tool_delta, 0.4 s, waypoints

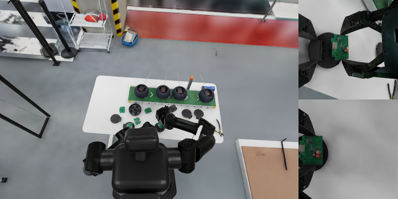R 116 1364 508, 3 100 -3, 53 -4 -85, 60. L 65 1382 471, 67 64 38, 49 0 -87, 43. Camera 1395, 1 88 48, 100 -1 0

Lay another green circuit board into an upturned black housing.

R495506500500500506490 L500500500500500500492
